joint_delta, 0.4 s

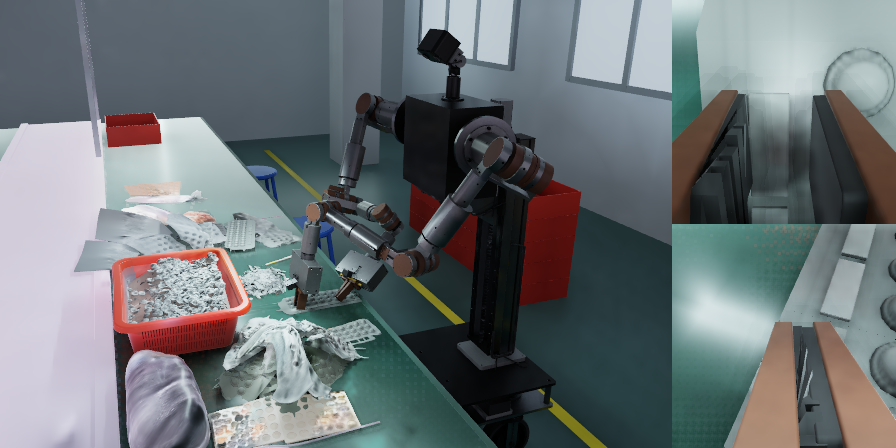R joints -66 103 19 -81 -31 76 68, 348 87 25, 77 30 -56, 36 -93 0, 0. L joints -119 -105 137 -77 -3 101 -63, 476 87 21, 18 1 -98, 4 -100 0, 15. Camera 938 1681 876, -32 -88 -34, -94 34 0

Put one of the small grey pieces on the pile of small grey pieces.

L491511517504483497484501
